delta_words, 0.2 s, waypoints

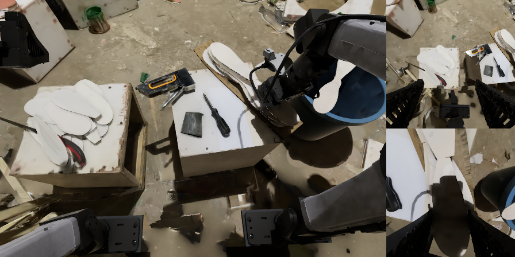R 239 482 298, -7 99 8, 92 4 39, 62. L -276 238 220, -1 88 47, 100 -1 5, 94. Camera 545, 1 92 39, 100 -2 0

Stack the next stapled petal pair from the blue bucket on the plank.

R left 10 down 3 away 10 tipaway 3 ccw 1 tipleft 1 close 4 L right 0
